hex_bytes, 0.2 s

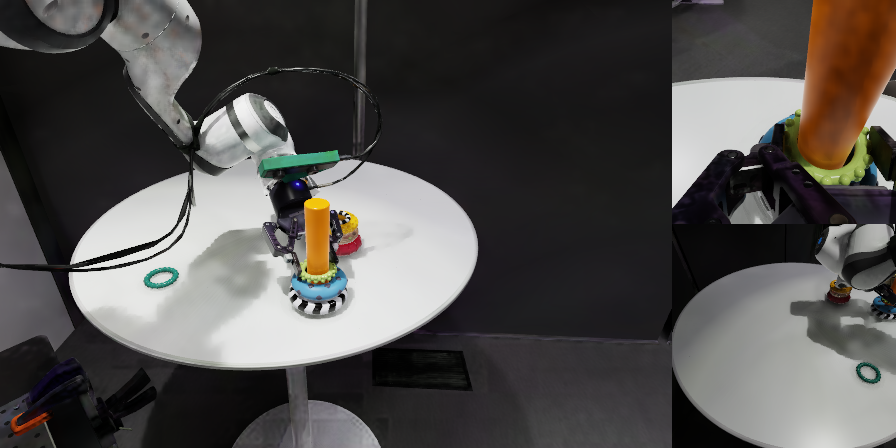R -35 409 587, 35 52 -78, -90 -4 -43, 65. Camera 482, 0 49 87, 100 1 0

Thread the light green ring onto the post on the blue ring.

8008017FD8008008007BB
